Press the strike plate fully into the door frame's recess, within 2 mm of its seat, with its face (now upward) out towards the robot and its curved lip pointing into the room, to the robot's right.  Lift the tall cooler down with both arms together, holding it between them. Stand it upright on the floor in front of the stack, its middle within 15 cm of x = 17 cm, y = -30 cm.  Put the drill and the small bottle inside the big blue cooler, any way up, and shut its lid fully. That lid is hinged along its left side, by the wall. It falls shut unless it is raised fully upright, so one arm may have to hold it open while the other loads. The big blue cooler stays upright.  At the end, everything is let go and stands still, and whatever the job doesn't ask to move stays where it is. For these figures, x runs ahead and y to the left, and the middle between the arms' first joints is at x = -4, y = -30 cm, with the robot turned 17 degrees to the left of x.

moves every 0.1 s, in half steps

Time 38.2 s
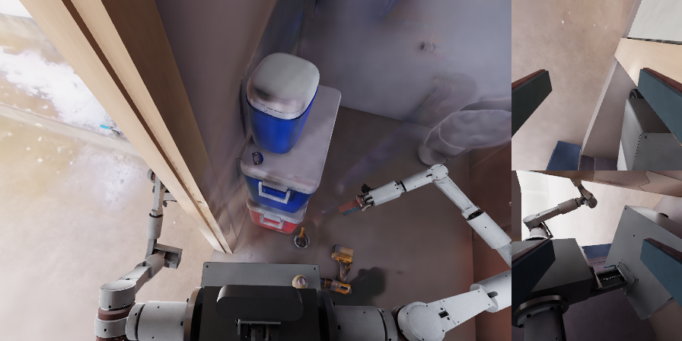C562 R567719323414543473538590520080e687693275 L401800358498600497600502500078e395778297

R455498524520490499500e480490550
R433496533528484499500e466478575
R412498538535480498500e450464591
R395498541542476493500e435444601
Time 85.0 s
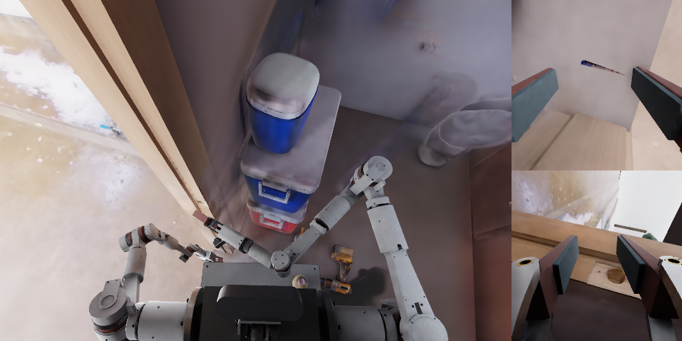C562 R451710320418520554474404496040e580680335 L436922312525596491405526516069e390760315

L500498503504506501500
L497498503503506503500
L497498503503508503500
hold
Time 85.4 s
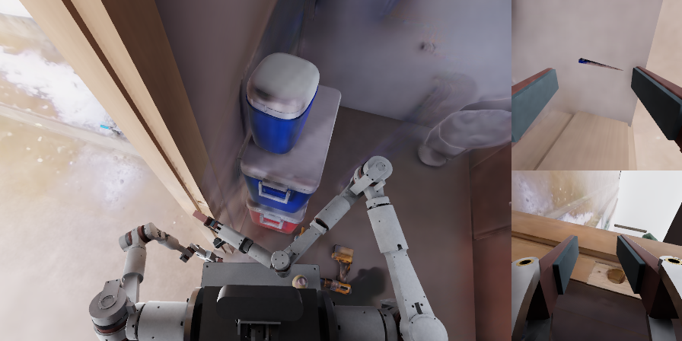C562 R451710320418520554474404496040e580680335 L435922312523597492405524521069e391760316

hold
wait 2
L500508494502502504500e517504502
L499524480502512516500e564508508
L501532476505520524500e616508513
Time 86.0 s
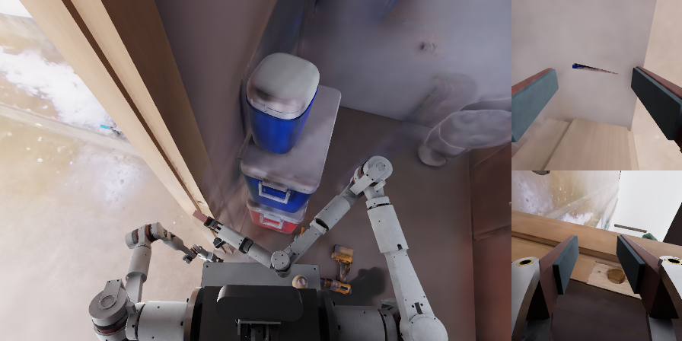C562 R451710320418520554474404496040e580680335 L435925310514599492405516526069e399760317

L504530496511526527500e637504506
L509518520515528522500e630502499
L509508525515520514500e583498496
L510502512506508505500e532500498
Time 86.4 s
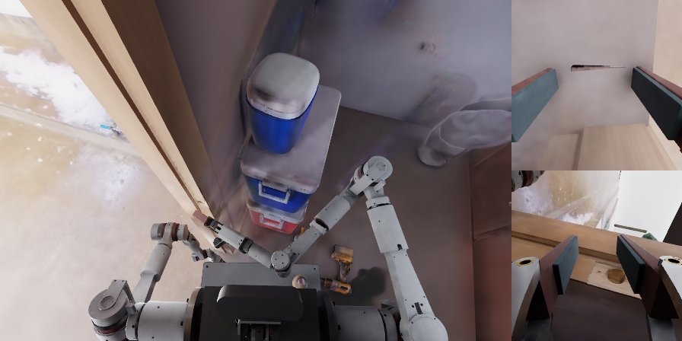C562 R451710320418520554474404496040e580680335 L437928313500600500409500541069e421761317

hold
hold
hold
hold
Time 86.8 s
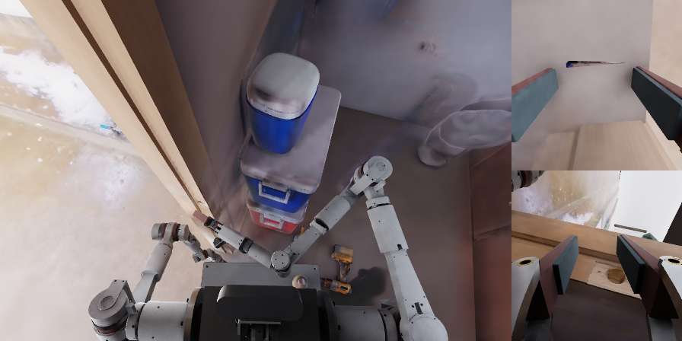C562 R451710320418520554474404496040e580680335 L437928314500600501409499541069e422761317

hold
hold
L499502499
L499504499
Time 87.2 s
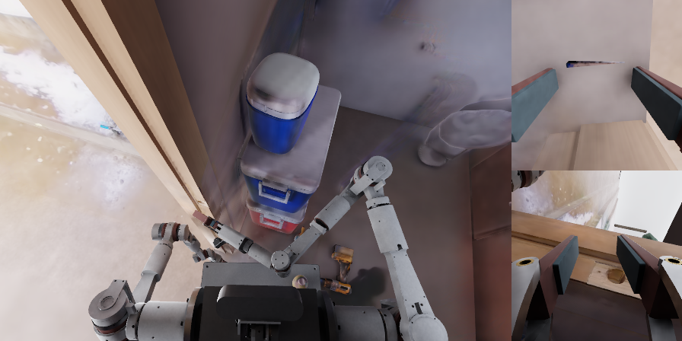C562 R451710320418520554474404496040e580680335 L437928314500600501409499541069e422761317

L500504497
L499504499
L499504499
L500504497
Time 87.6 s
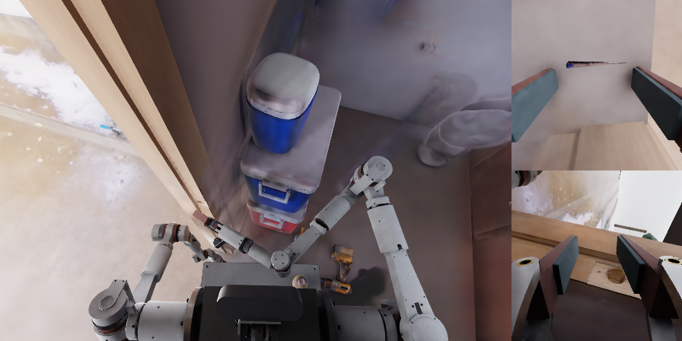C562 R451710320418520554474404496040e580680335 L437929314500600501409499541069e422761316

L499504499
L499504499
L499504499
L499506499
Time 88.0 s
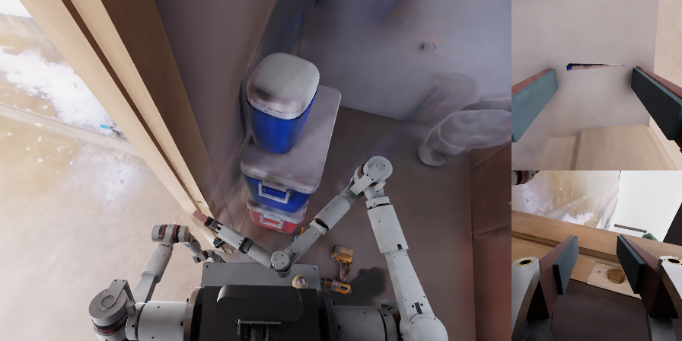C562 R451710320418520554474404496040e580680335 L437930313500600501409500541069e422762315

hold
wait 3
L499500499
L496500496
L496502496
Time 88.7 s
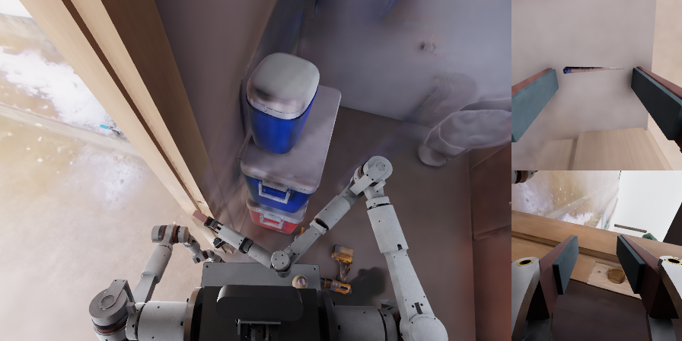C562 R451710320418520554474404496040e580680335 L436930313500600501409499541069e421763315

L498502496
L500502497500500500495
L500500500500500500495
hold
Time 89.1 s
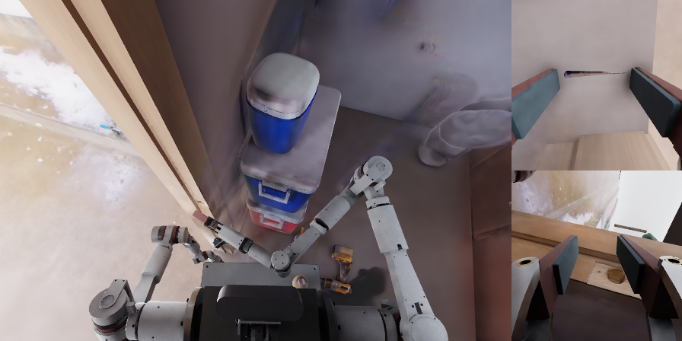C562 R451710320418520554474404496040e580680335 L436931312500600500409500541065e421763315

hold
hold
hold
L500500500500500500475
L500500500500500500475
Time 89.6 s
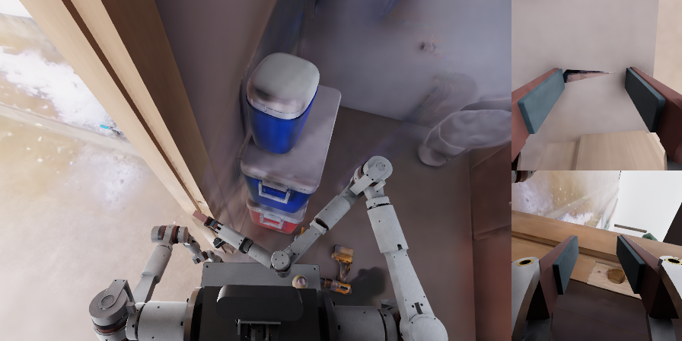C562 R451710320418520554474404496040e580680335 L436930312500600500409500542057e421763315

L500498500500498500484
L499500499500496500485
L499496501500500500485
L499498501500500500485
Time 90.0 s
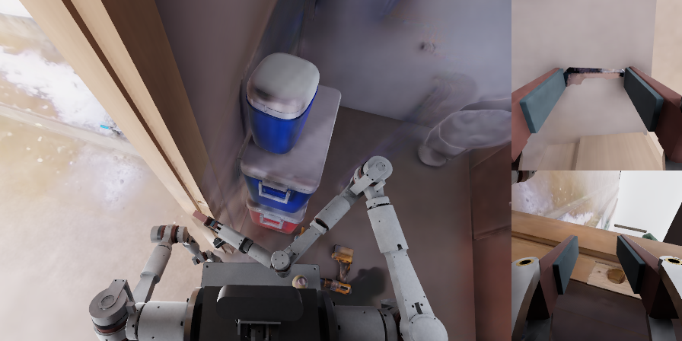C562 R451710320418520554474404496040e580680335 L435930311500600500409499541056e421763315

hold
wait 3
L500496500
L500490500
L500486500497500494490
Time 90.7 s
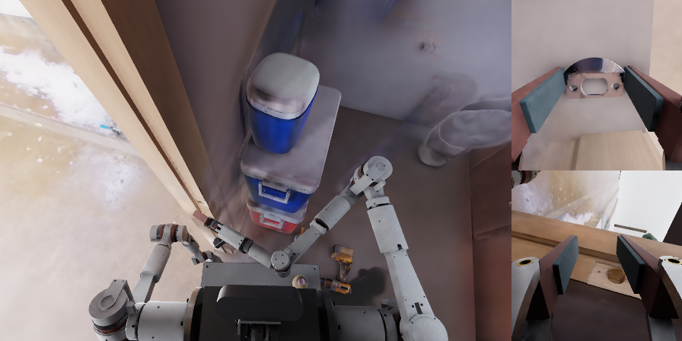C562 R451710320418520554474404496040e580680335 L436929311500600500409501541056e419762316

L500484500494500492490
L497482503491500489490
L497482503491500486490
L497490503496498493490
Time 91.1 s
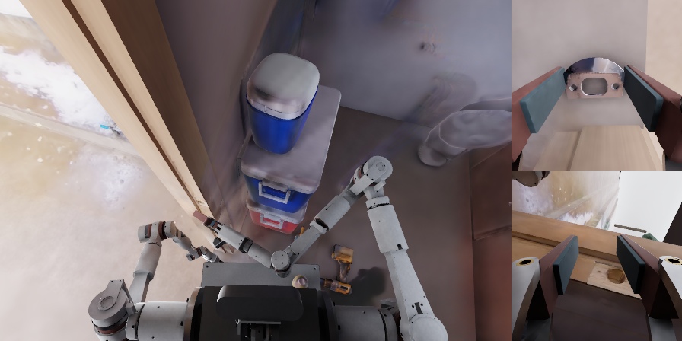C562 R451710320418520554474404496040e580680335 L435926311508600494409510541056e409759318

L494498503
hold
hold
hold
L497494500e492496503
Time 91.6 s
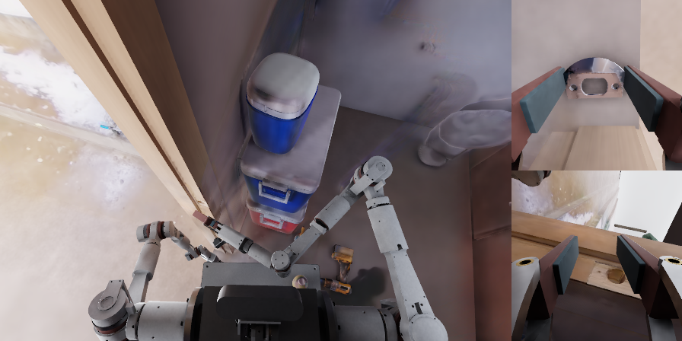C562 R451710320418520554474404496040e580680335 L434925311508599494409510541056e407758319

L487482505500494500490e476484511
L475464509499488499490e457468523
L466442512497484500490e443450531
L464424518497480500490e432434535
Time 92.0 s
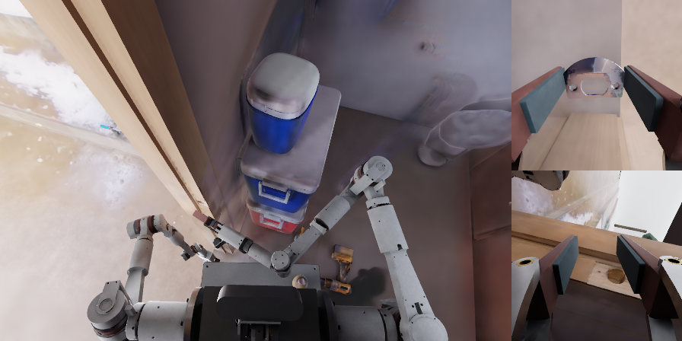C562 R451710320418520554474404496040e580680335 L429916313509599493406511532056e398750324

L476406516497476497490e420422532
L486390515498476496490e412414527
L500376511497480494490e410408520
L514366505497482492490e411406510
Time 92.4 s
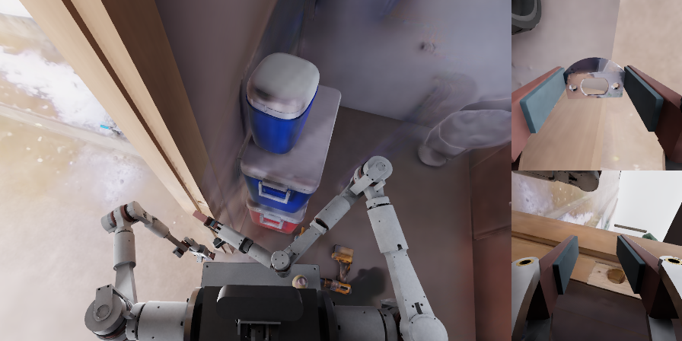C562 R451710320418520554474404496040e580680335 L427891314513599492402514516056e380733329

L526364502497484489490e415410500
L532364498497488489490e422416492
L532374498498490490490e430426487
L531392493500494489490e441440483
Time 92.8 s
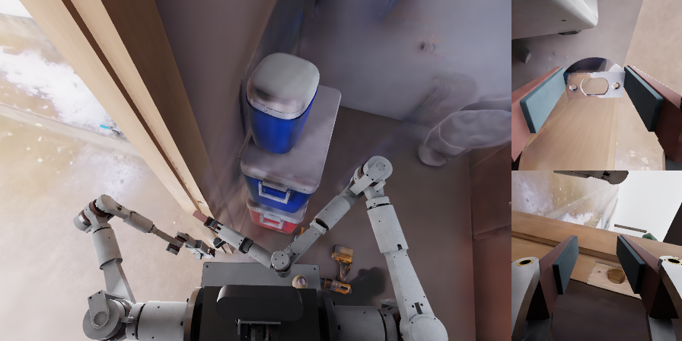C562 R451710320418520554474404496040e580680335 L434864313522597491403522507056e364716328

L525418494500498492490e457456484
L514452497500500494490e476474491
L506482500e491490497
hold
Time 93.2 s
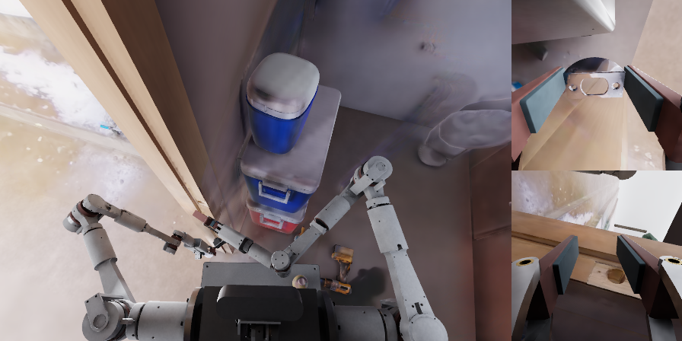C562 R451710320418520554474404496040e580680335 L436855312525596492404526507056e359711326

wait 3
L504500501e506502503
L520502502500498503490e514512505
L541502503503496506490e526528508
L565498501507496504490e534540510
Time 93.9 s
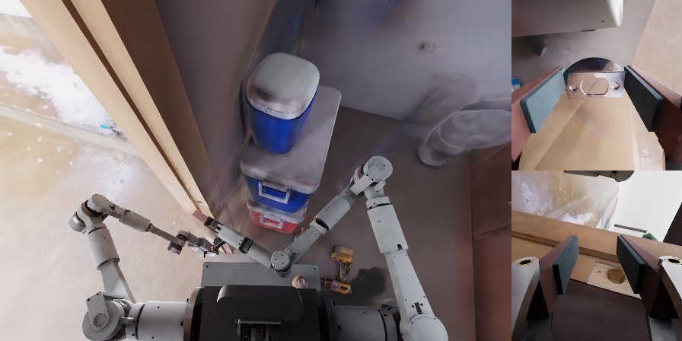C562 R451710320418520554474404496040e580680335 L442855314522597495403522504056e363715327

L582492497509494505490e541552509
L600484498509490503490e550564506
L614474495508484500490e554570501
L621462491510480498490e558576497
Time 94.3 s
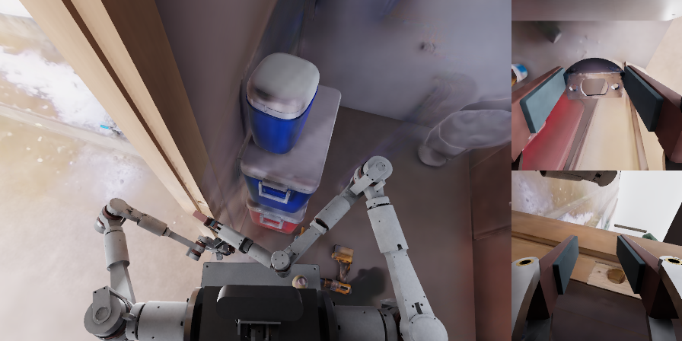C562 R451710320418520554474404496040e580680335 L463851314519598505402519496056e373728328

L623450489510478495490e561580491
L617440487508474491490e557578483
L606436487505472489490e556574478
L590436486501472490490e552570474
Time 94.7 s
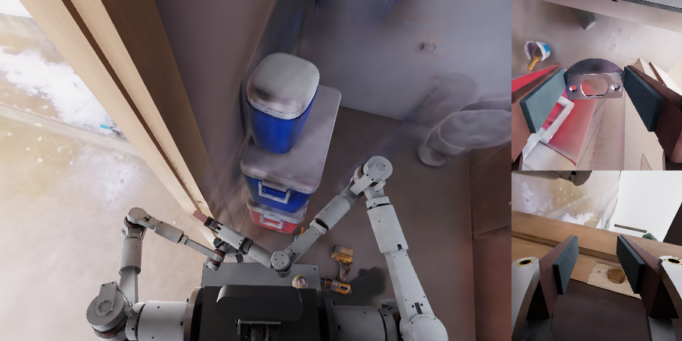C562 R451710320418520554474404496040e580680335 L485838313522596515406525477056e385744324

L570440489500472492490e547562473
L555446491500474492490e542552476
L538460492500480494490e531536482
L522478494498490496490e519522488
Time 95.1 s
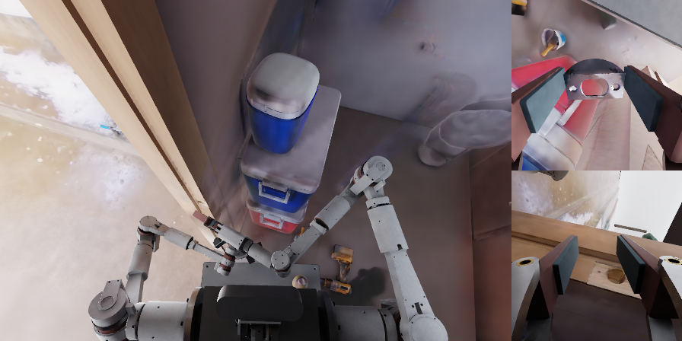C562 R451710320418520554474404496040e580680335 L495828312523595519413529461056e393753320

L508492497e505508494
hold
hold
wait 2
L501500499500496500490e504506496
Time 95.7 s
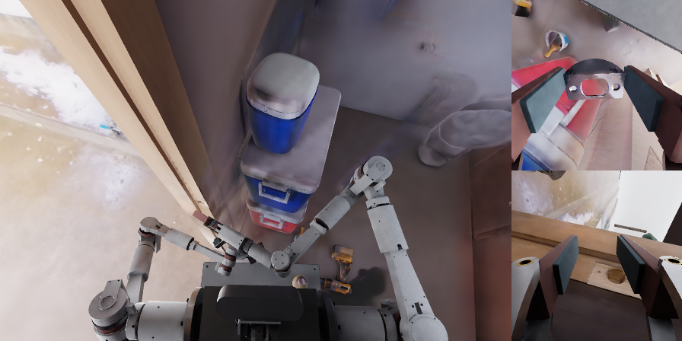C562 R451710320418520554474404496040e580680335 L496827311524595519413530460056e394755319

L507498496497486497490e511520486
L514496488493472496490e516540471
L515494484490458493490e524558454
L516494477487448490490e528570438
